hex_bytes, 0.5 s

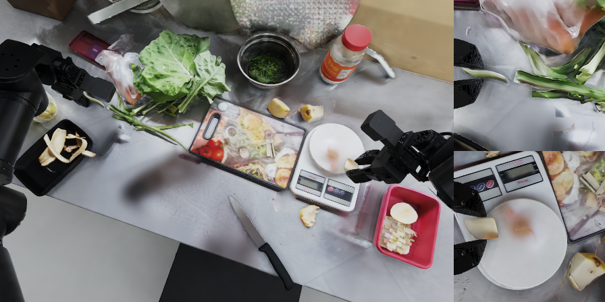R 347 719 177, -19 97 15, 65 0 76, 34. L -424 757 409, -11 98 16, -36 11 -93, 13. Camera 771, 0 95 30, 100 0 0

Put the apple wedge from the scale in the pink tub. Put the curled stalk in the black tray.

8128007B3800800800B687FA7F57B6800800800F06
